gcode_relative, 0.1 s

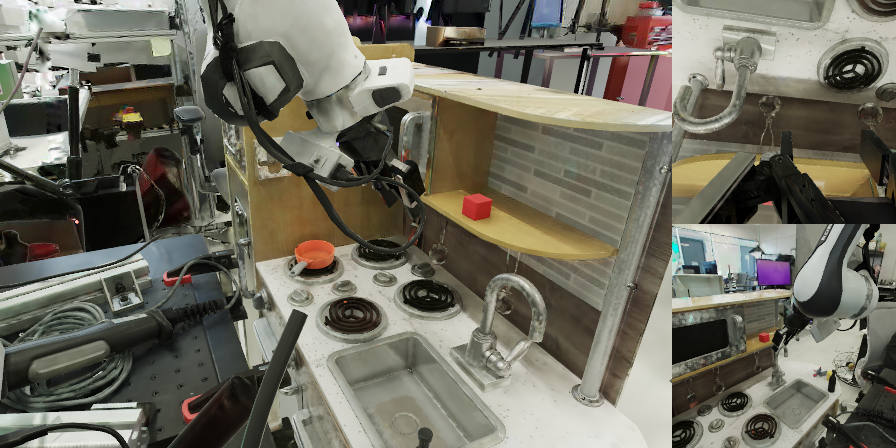R 596 71 273, 52 7 -85, -20 98 -3, 53. Camera 295 -485 534, 31 85 -42, 94 -34 0

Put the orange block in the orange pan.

G91 G1 X3.7 Y-3.4 Z2.7 A0.1 B-0.4 C-0.5 S52.1
